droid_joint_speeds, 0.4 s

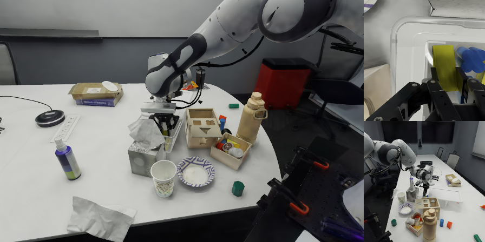R joints 2 64 5 -73 -1 129 60, 683 83 75, -16 6 -99, 82 56 -10, 29. Camera 172 513 609, 57 -59 -57, -71 -71 3

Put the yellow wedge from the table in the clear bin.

[-0.01, 0.00, 0.01, 0.00, -0.02, 0.00, 0.01, 1.00]
